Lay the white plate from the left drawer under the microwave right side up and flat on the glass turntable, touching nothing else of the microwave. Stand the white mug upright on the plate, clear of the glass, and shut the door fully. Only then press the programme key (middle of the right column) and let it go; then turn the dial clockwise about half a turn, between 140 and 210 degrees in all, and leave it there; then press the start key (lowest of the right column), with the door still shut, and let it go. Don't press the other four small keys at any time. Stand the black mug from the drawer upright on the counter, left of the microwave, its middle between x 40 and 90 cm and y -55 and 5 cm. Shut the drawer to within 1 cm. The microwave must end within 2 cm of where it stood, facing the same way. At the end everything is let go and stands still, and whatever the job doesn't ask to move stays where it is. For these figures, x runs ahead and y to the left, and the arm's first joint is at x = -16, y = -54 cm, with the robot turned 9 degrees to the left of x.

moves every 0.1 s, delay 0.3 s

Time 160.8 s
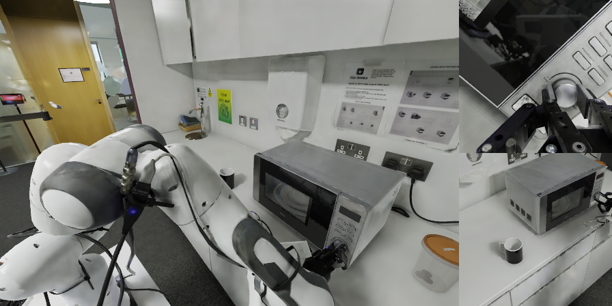C525 R581629350581499559544434439029e449540321

R498500501555498541490
R498500501556498541490
R498500501556498541490
R498500501556498541490
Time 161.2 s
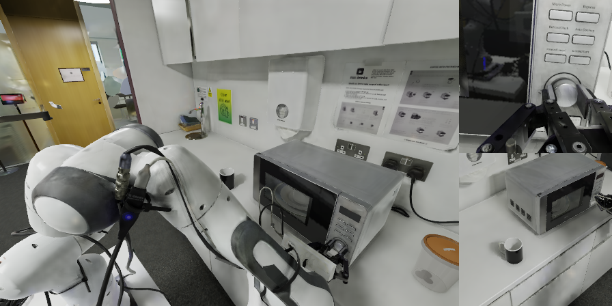C525 R580629351582500558558508419029e448539318

R498500501556497541490
R498500501554497539490
R498500502552497537490
R498499502542497530490
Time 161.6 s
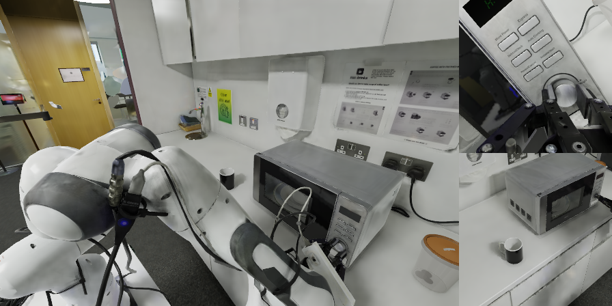C525 R580629351582501557543565438029e447539316

R498499502533497524490
R498499502521496514490
R498499502511496508490
R498499502505496503490
